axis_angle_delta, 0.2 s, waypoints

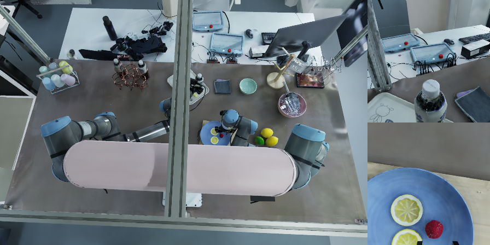R 353 -273 107, 0 0 -100, -1 -100 0, 41. L 677 -70 214, 75 -32 -57, -39 -92 0, 87. Camera -142 -28 1608, 35 2 -94, 3 -100 -1

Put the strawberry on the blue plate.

right position: 0.0 0.1 0.7; rotation: 0.14 -0.81 0.57 0.1; gripper: 4.2
left position: 0.0 0.0 0.0; rotation: 0.75 -0.62 0.22 0.5; gripper: 8.8
